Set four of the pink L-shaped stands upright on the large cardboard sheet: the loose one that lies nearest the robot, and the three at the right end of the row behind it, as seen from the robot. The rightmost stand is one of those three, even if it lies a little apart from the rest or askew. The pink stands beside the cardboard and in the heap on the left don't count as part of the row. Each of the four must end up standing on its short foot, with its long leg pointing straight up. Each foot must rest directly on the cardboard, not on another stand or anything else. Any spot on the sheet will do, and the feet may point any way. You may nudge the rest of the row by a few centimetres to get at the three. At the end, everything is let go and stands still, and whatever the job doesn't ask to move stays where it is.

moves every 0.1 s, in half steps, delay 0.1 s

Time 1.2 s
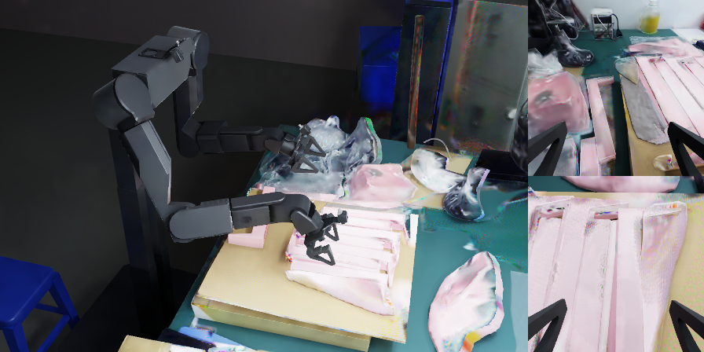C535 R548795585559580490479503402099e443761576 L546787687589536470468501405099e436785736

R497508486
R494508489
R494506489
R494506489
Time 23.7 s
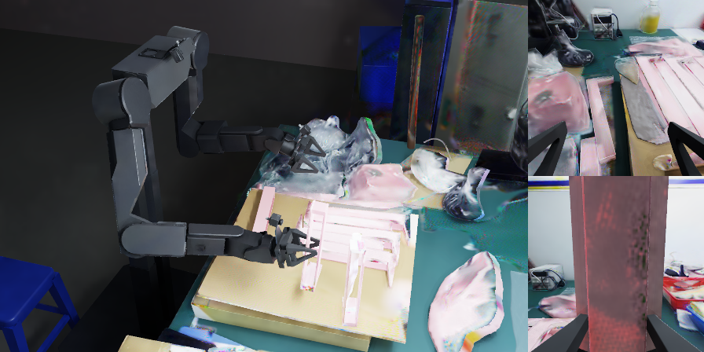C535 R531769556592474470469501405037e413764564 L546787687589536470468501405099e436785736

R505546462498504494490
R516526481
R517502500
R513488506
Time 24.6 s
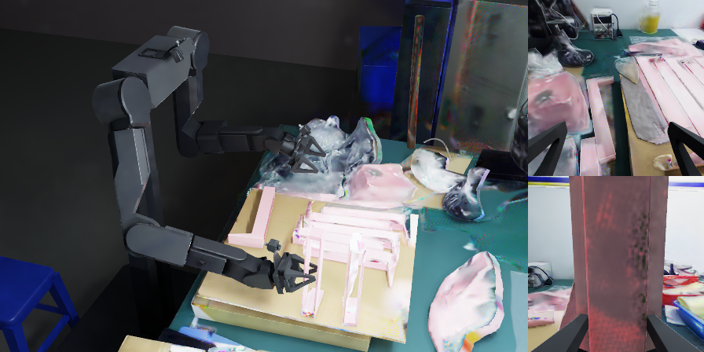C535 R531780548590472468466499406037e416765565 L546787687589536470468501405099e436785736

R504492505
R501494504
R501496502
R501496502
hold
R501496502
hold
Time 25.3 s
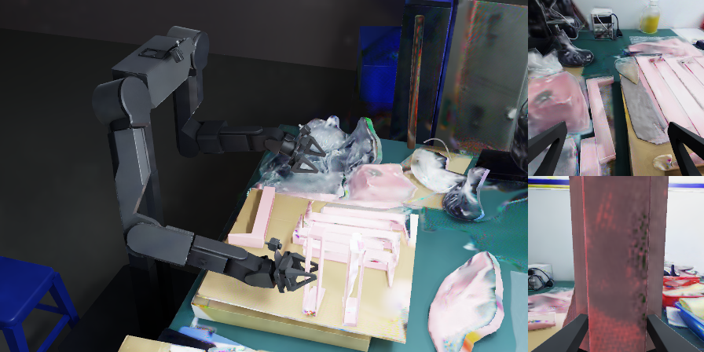C535 R532779548590471468466500406037e417765565 L546787687589536470468501405099e436785736

hold
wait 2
R500506500
R500510500
R500516500
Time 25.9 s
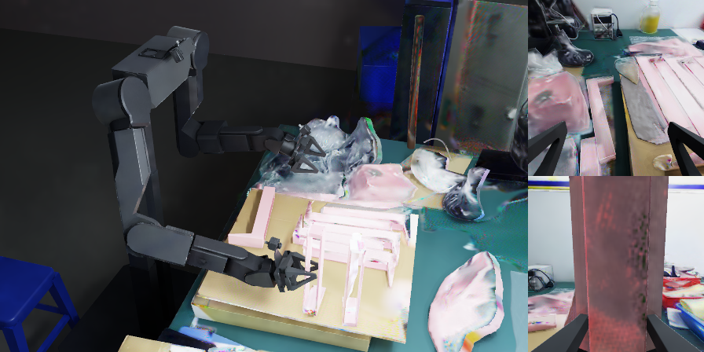C535 R532778549590470468467500406037e417765565 L546787687589536470468501405099e436785736

R499522496
R498524494
R497528492
R499528492
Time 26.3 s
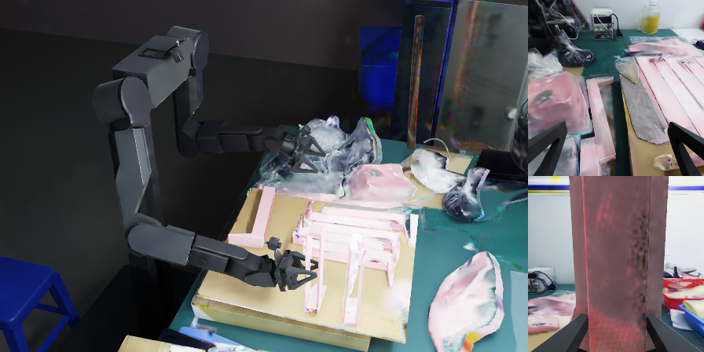C535 R532779550590469469467501405037e417765566 L546787687589536470468501405099e436785736

R500528494
R500528496
R499528496
R499530496
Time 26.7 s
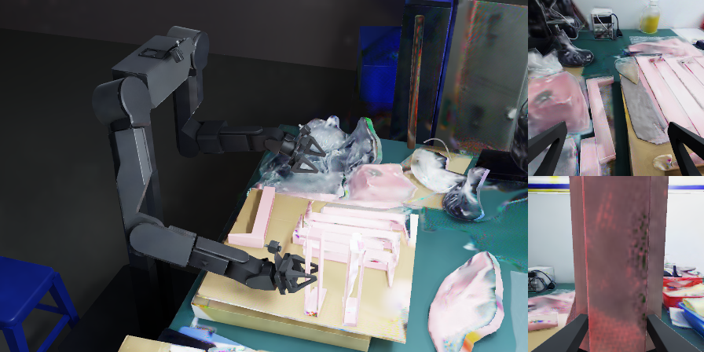C535 R532781549590469468467501406037e418766567 L546787687589536470468501405099e436785736

R499528496
R499530496
R499528498
R499530498
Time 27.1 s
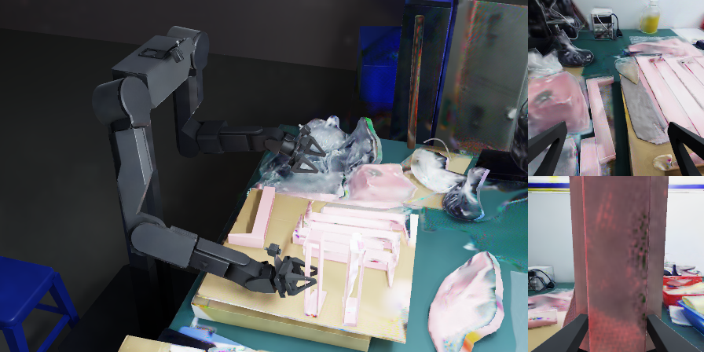C535 R532783549589468468467501406037e419766567 L546787687589536470468501405099e436785736

R500500500500500500490
R500500500
hold
R497506499
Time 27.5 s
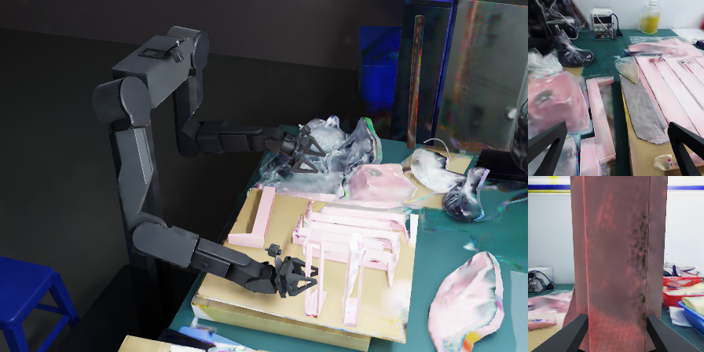C535 R532783549589467468467501406037e420766568 L546787687589536470468501405099e436785736

R497506499498500501530
R497506499498500501530
R499508498499500503527
R497510499499500503508
R497508497
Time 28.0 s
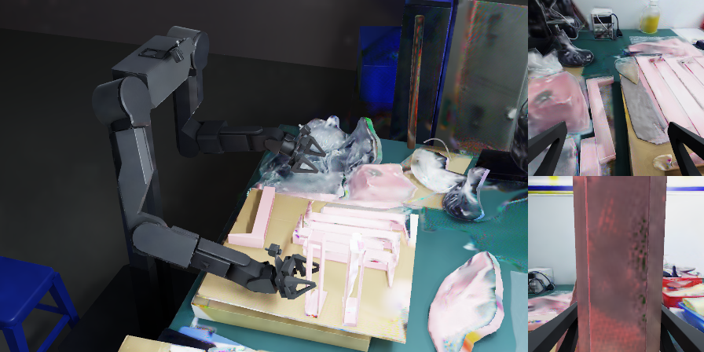C535 R532783549589467468467501406065e419766568 L546787687589536470468501405099e436785736

R497508499
R497506499
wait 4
R475500507
R449498517
R427498544503498509500
R418500560508498521500
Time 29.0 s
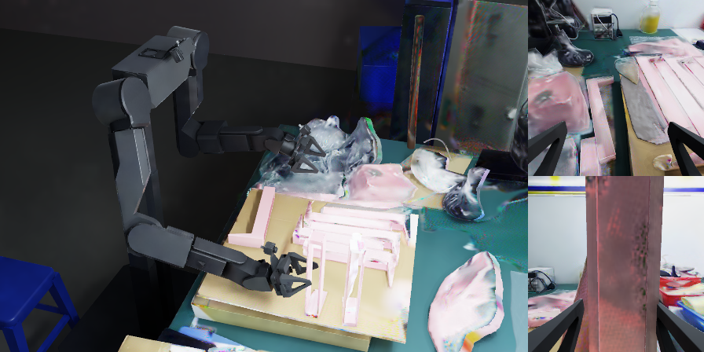C535 R528784551589470467466501406065e415767568 L546787687589536470468501405099e436785736

R466486581510494528500
R518480589513492536500
R554476593516492537517
R563474590515492535517
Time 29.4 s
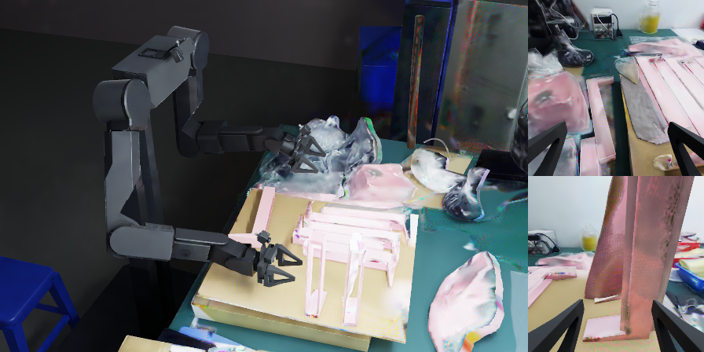C535 R521791563594502465465498406068e406768568 L546787687589536470468501405099e436785736

R570484596518492536510
R572492597518492538500
R575492592516492537500
R575494587514494538500
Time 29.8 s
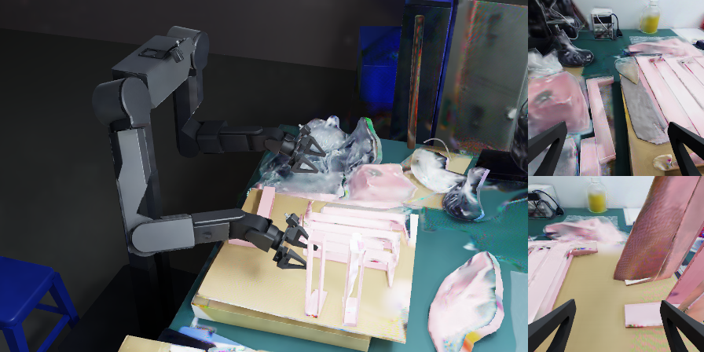C535 R533793579588536470469499405081e421767569 L546787687589536470468501405099e436785736

R574504584515496539500
R573516577513496542500
R575528570513498542500
R577534565513498542500
